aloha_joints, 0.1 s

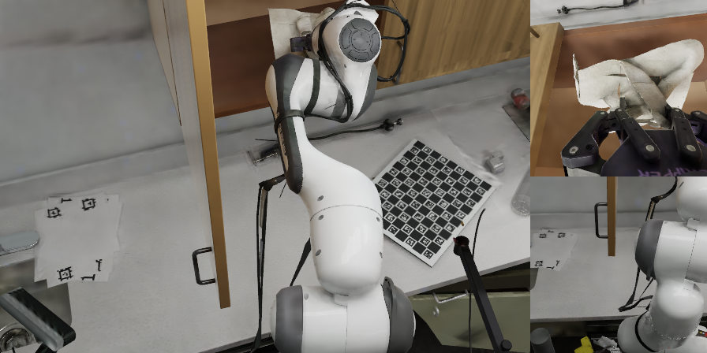R joints -16 -15 -8 -98 10 134 -15, 583 -243 675, 77 -18 -61, 23 97 0, 50. Camera -370 269 1514, 59 -25 -77, -38 -92 0
[-0.284, -0.268, -0.136, -1.706, 0.172, 2.339, -0.259, 0.57]

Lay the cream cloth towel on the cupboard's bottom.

[-0.278, -0.153, -0.116, -1.604, 0.150, 2.333, -0.214, 0.11]
